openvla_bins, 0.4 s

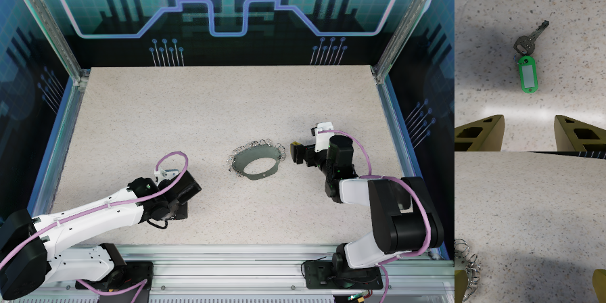R 259 -29 1019, -17 -51 84, 98 -19 9, 95. L -152 156 917, 0 18 98, 100 -6 1, 40. Camera 953, -1 -50 -86

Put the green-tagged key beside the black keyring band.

128 128 128 128 128 128 255 128 130 129 129 128 128 107
